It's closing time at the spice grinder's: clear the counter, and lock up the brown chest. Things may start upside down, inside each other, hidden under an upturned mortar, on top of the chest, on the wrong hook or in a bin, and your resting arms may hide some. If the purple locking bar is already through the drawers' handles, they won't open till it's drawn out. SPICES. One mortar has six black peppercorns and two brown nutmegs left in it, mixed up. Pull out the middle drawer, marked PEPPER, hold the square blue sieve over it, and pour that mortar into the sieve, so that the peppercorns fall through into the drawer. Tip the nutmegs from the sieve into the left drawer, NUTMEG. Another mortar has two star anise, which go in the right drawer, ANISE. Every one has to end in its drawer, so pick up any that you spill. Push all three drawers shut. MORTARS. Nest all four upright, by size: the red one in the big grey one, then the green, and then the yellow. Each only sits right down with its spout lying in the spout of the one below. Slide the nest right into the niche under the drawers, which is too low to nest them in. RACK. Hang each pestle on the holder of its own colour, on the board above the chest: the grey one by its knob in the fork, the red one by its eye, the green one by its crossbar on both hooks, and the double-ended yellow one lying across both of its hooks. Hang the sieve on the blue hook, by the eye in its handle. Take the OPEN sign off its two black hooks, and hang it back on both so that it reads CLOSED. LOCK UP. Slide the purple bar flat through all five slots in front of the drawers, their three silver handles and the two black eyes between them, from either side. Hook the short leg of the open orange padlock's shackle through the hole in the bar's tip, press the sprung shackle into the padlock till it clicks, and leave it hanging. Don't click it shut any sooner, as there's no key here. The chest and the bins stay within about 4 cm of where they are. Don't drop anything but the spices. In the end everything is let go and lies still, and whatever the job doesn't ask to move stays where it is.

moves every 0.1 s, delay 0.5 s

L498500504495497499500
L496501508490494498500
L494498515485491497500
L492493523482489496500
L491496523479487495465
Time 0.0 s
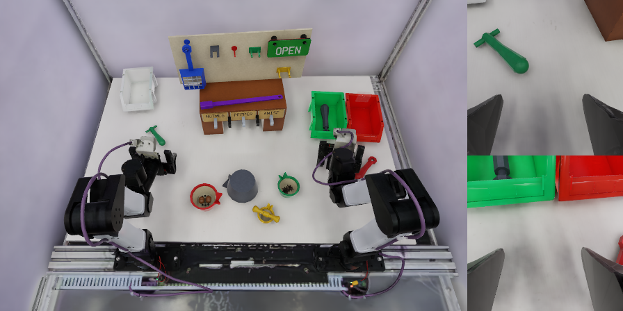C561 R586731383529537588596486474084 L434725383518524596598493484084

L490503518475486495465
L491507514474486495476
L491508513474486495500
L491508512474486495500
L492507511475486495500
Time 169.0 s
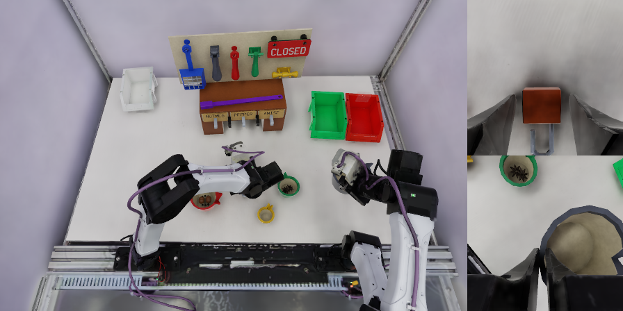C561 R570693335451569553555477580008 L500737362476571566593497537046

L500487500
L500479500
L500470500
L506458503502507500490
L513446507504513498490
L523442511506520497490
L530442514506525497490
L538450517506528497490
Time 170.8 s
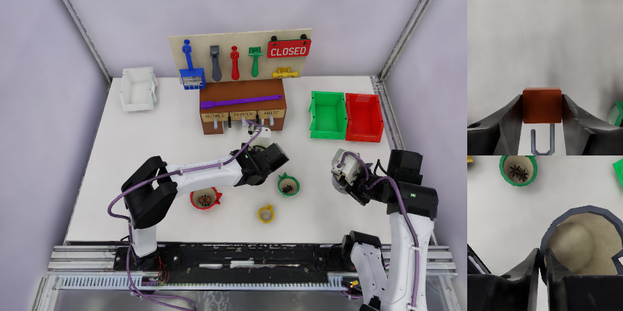C561 R570693335451569553555477580008 L513718368506569572599505487037

L553485516502532493490
L551486514502533492490
L549487512502533492490
L547488510502533492490
L546488509502533491490
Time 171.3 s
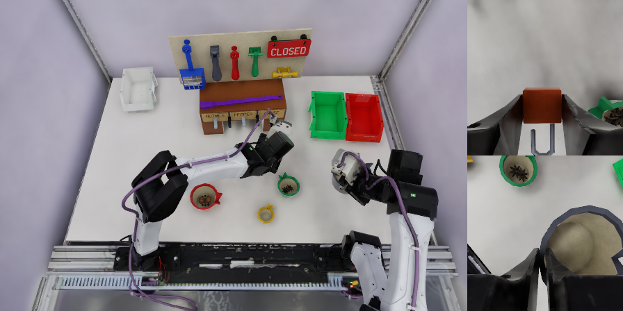C561 R570693335451569553555477580008 L524720373525572565590507458037

L544489507502533491490
L541489505501533490490
L537489504501532490490
L534488502501531490490
L530487499501528491490
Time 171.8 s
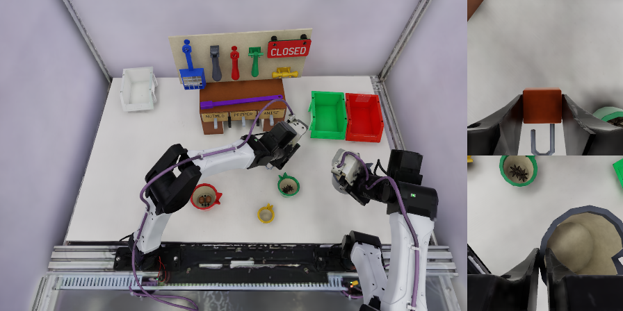C561 R570693335451569553555477580008 L536725377545575548569505428037

L526487497501525492490
L523487496500523492490
L521487496500521492490
L519487497500519492490
L517487497500517492490
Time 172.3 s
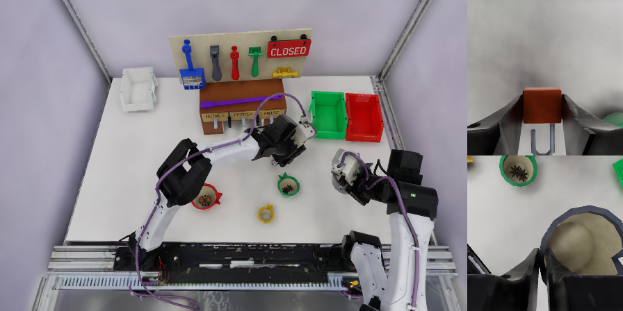C561 R570693335451569553555477580008 L544730379559575529542501409037

L516490497500513493490
L515493498501510492490
L515491499501507492490
L515491500501506492490
L514493501501505492490
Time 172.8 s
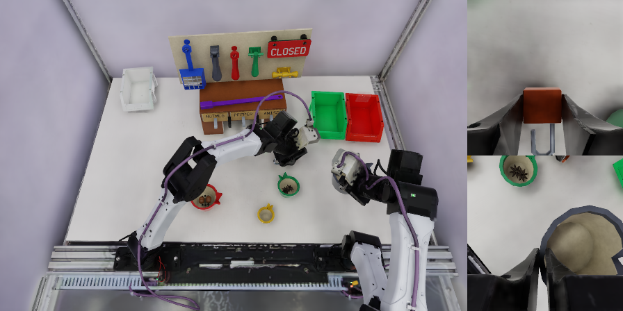C561 R570693335451569553555477580008 L547733379565575514522499403037

L514495501501504492490
L513495500500504493490
L512496500500504493490
L512498499500504493490
L512498500500504493490
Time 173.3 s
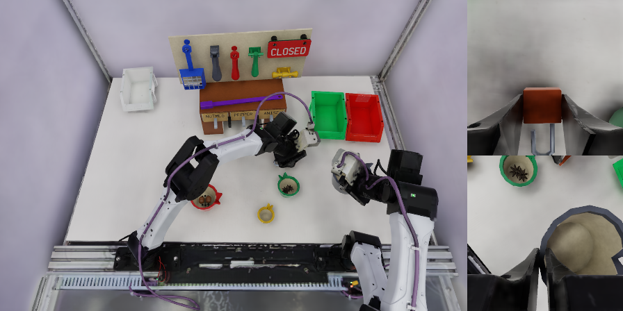C561 R570693335451569553555477580008 L548735378566575509516499401037

L511498499500503493490
L510498498500503494490
L509498498499503495490
L507498497499503495490
L507498497499503496490
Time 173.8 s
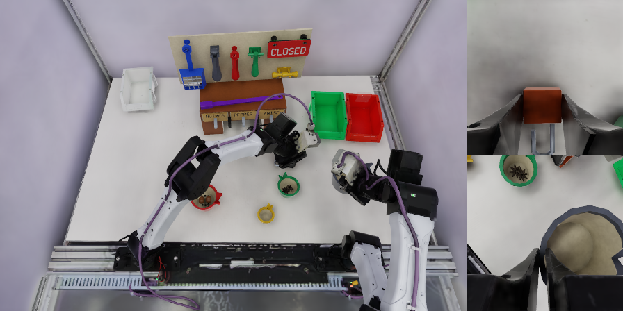C561 R570693335451569553555477580008 L548737378566574510515499401037

L507498497499503496490
L506498497499503497490
L505498497499502497490
L504498498499502498490
L503498499
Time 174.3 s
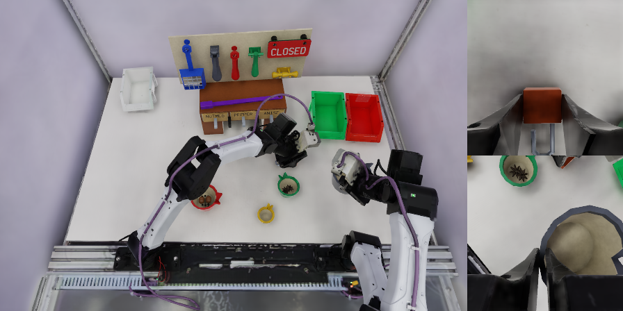C561 R570693335451569553555477580008 L549737379568573510515500401037

L502498500
hold
hold
hold
hold
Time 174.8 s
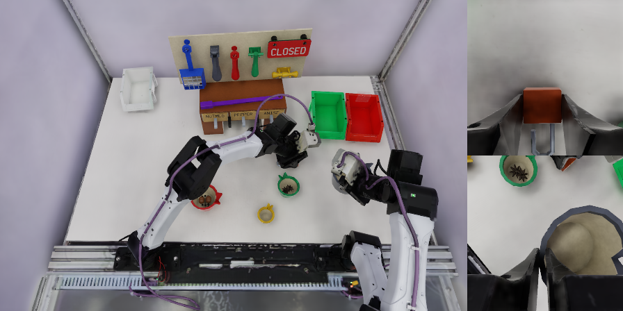C561 R570693335451569553555477580008 L551737378570571508513498401037

hold
L501499500500500500521
L500499500500500500521
L500498500501499500518
L499498501
L499498501
L499498501
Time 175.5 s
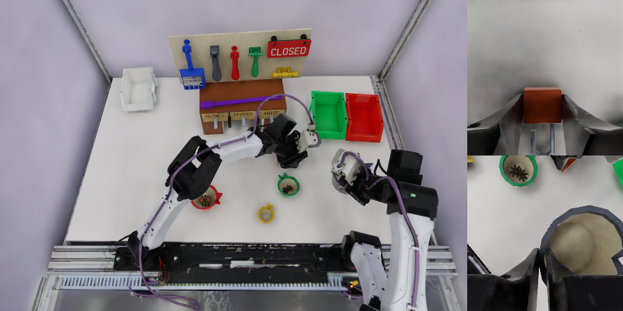C561 R570693335451569553555477580008 L551737378571570507512498401038

L499498501
R497502501500499500493 L499498501
R493503502501498499493 L499498501
R487505503501496499493 L499498501
R485507505501497498493
R484511507500498498493 L497492500
R485513508499500498493 L494486499
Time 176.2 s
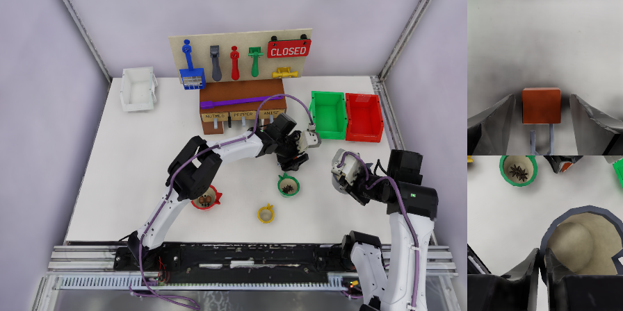C561 R570693335451569553555477580008 L551737378571570506512497401057

R485513510500501498493 L490476498
R485511512501502497493 L487465496
R482509513502502497493 L478456501500497500500
R480508515502502497493 L471452506500493501500
R487508515502504498493 L473463507500493501500
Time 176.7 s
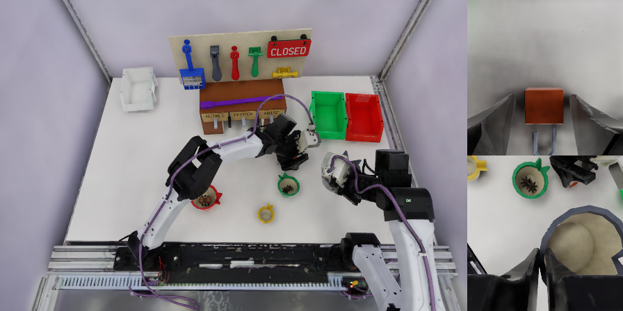C561 R563693335445568549546475585008 L551737379571570508513498401057

R488508516501504497493 L467471507499490502500
R487508516502504497493 L462478503498489503500
R481507515502501497493 L455480501498488503500
R473507515503499498493 L453474503499487502500
R469507516503499498493 L453471504500486500500
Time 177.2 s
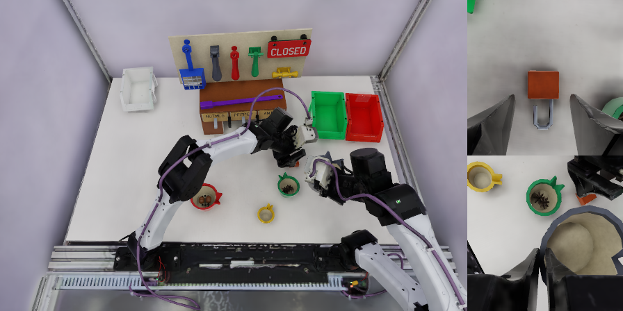C561 R553695335442569544538474589008 L546727378570571510515499401057

R465506516504498499493 L454472503501486500500
R477504516504501499493 L468481501500490500500
R475503517505501500493 L468485501500491500500
R471502517506499501493 L465487500499490500500
R460504516505496501493 L456488498499488501500
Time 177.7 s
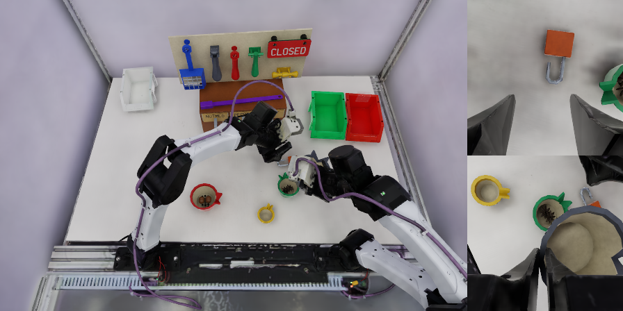C561 R545697336442571539532475592008 L531719379565573519528500404057

R468502515504497501493 L466485502500490499500
R469501515505498503493 L466483502501490499500
R468498516506497504493 L464486500500490499500
R460499515506495505493 L456490497499489500500
R468498514505497504493 L467490499500491500500
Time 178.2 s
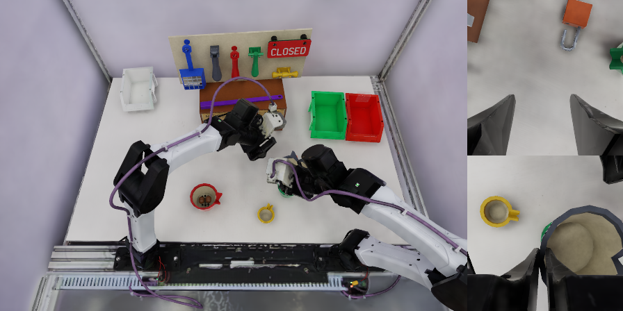C561 R533702337440573532523477595008 L517714379562574527540501408057

R472497513505497505493 L466488499500491499500
R474495513506497507493 L465490497500490499500
R470498512505496507493 L455493495499488500500
R476498511505496506493 L465492497499490500500
R479502509504496505493 L466490498499490499500
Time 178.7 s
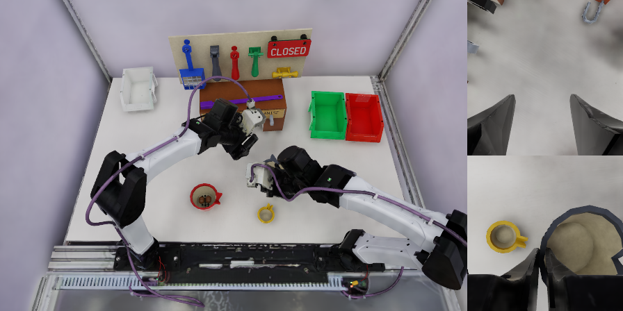C561 R521708338439575525513479597008 L502709379558573536552502414057

R481503509504496505493 L465493497499490499500
R479507508504495505493 L455496494498488500500
R484507507504496504493 L466496495498491500500
R487509505504495503493 L467493496498491500500
R489510504504495503493 L465494495498490500500
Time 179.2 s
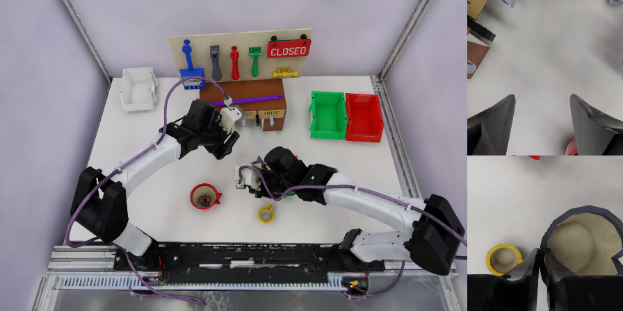C561 R514712339436574521509480598008 L490706378553572544561503421057

R489516504504494503493 L456496494497488500500
R493516502503495501493 L465497493497490499500
R496516502503497501493 L467495494498491499500
R498513502504498501493 L466496493497490499500
R498513503504499501493 L458496493496488499500
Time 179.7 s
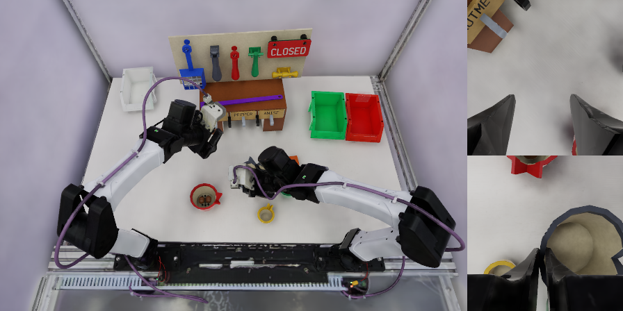C561 R507714340431571518506481598008 L476702378548571552571503429057

R499512503504499501493 L469496493497491498500
R500514503504499500493 L470496493497491498500
R501515503504499500493 L469497492497491497500
R501515503504499500493 L468497492496491497500
R501516503503499500493 L467495493497490497500
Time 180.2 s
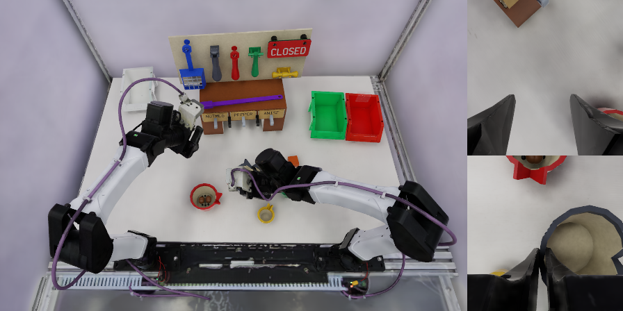C561 R505718340430570515503481598008 L461699377540571559581504441057

R501515503504499500493 L473494493497492497500
R500512503504499501493 L481495494497494497500
R501509503504499501493 L483494495498495497500
R501506503504499501493 L487491497499496496500
R501505503503499500493 L487489498499496496500
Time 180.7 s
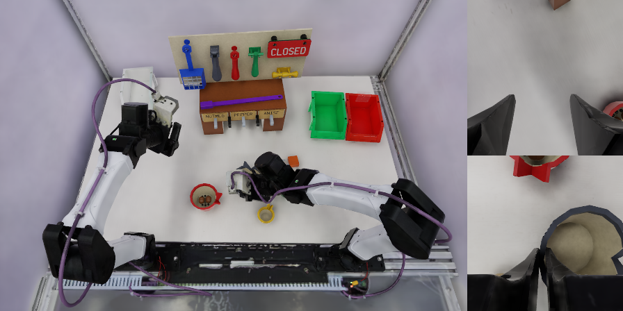C561 R505722340430570515502481598008 L447696377530570565589503455057

R502505503503499500493 L491489499500497497500
R502505502503499499493 L494487501500498497500
R502504503503499500493 L495485502501499497500
R502504502 L494484503502498497500
R502503502 L494485503502498497500
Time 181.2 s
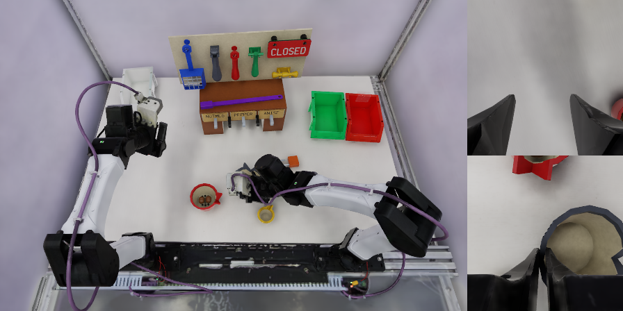C561 R505725340429569515502481598008 L436696375523571566594502466057

R502503502 L495485503502498497500
R502502501 L495485503502498497500
R503502501 L498485503502499497500
R503502501 L501486503502500497500
R503502501 L503487503502501497500
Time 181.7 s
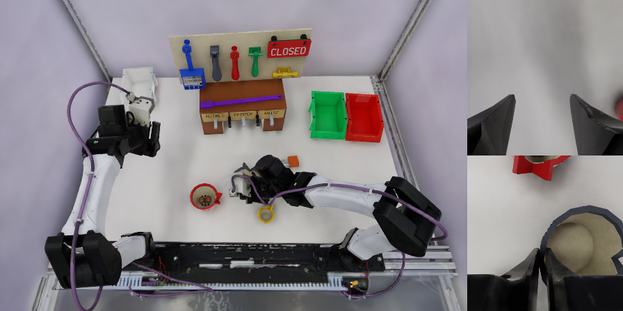C561 R504726341429568516501479598008 L432695374519572566596501471057

R502502501 L503486503502501497500
R502502500 L503486504502501497500
R502502500 L503486504503501497500
R502502500 L502489504502501497500
R502502500 L502496501
